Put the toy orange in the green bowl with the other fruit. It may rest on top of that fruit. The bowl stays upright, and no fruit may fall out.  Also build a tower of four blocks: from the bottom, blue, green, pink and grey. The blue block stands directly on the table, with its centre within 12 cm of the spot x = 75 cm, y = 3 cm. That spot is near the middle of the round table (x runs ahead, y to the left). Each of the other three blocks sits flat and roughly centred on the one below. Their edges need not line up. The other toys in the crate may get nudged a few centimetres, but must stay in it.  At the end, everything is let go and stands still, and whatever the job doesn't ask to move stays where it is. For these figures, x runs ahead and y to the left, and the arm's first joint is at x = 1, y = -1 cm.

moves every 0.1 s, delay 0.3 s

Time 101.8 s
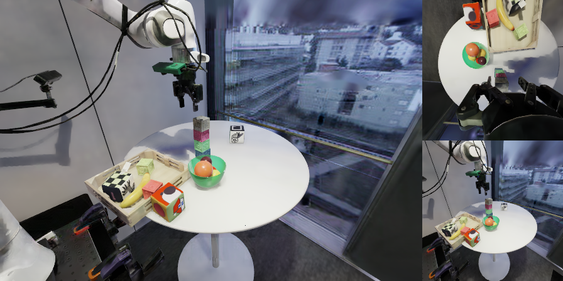C528 R481559422500600500425500566077e402464333

done
